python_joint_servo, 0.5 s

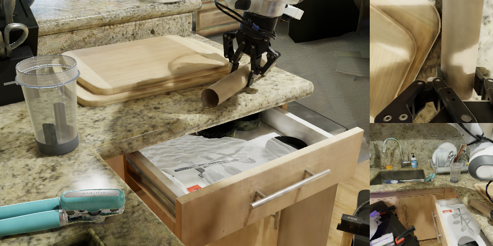R joints -27 28 -16 -116 31 152 -146, 472 -441 192, 22 -5 -97, -95 23 -23, 42. Camera 236 538 590, 32 -83 -46, -93 -36 0
arm.servo_j([-0.478, 0.492, -0.287, -2.027, 0.547, 2.646, -2.540])
arm.gripper.move(0.042)

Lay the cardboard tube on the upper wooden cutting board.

arm.servo_j([-0.419, 0.373, -0.353, -2.043, 0.439, 2.557, -2.410])
